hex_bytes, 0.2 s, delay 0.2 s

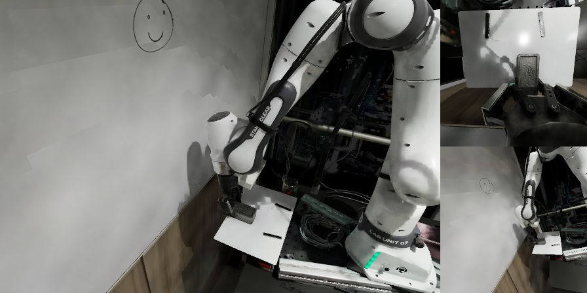R 54 646 614, 17 98 -10, -45 -1 -89, 51. Camera 717, 0 54 84, 100 0 0

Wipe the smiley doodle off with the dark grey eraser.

8057FF7FF806813800E02
